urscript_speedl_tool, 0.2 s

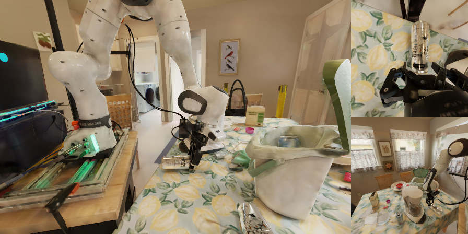R 51 370 567, -32 94 14, 4 -13 99, 85. Camera 407, -1 27 96, 100 4 0

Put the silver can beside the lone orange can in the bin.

speedl(in_tool([0.004, -0.002, 0.026, 0.00, 0.00, 0.00]), a=5)
rq_move(8)
